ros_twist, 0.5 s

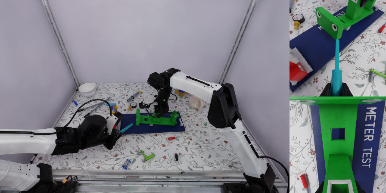R 345 -48 101, -1 18 -98, 100 6 0, 32. L 208 141 115, 60 -51 -62, -65 -76 0, 13. Camera -173 6 660, 77 2 -64, 1 -100 -2

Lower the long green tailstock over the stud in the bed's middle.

right_twist: {linear: {x: -0.003, y: -0.014, z: -0.013}, angular: {x: 0.00, y: 0.00, z: 0.00}}
right_gripper: {position: 0.000}
left_twist: {linear: {x: 0.000, y: 0.000, z: 0.000}, angular: {x: 0.00, y: 0.00, z: 0.00}}
left_gripper: {position: 0.000}
